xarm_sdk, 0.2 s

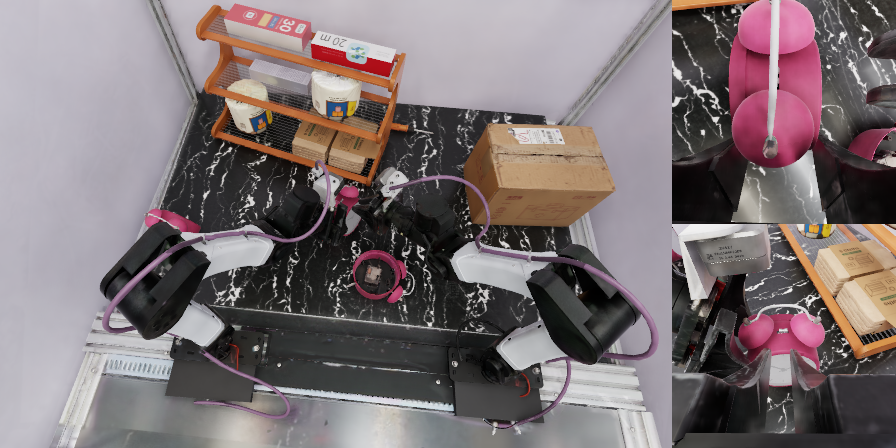R 310 13 154, 56 81 -17, 82 -57 2, 16. L 302 69 74, 64 -53 -56, -52 -83 19, 57. Camera -114 46 882, 45 2 -89, 7 -100 1
right.set_servo_cartesian([310.3, 12.7, 153.9, 171.9, -79.9, 63.6])
right.set_gripper_position(153)
left.set_servo_cartesian([302.2, 69.0, 74.1, 161.2, -53.5, -16.6])
left.set_gripper_position(543)

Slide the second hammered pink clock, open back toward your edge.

right.set_servo_cartesian([310.6, 14.2, 159.5, 169.3, -80.9, 66.3])
right.set_gripper_position(161)
left.set_gripper_position(156)
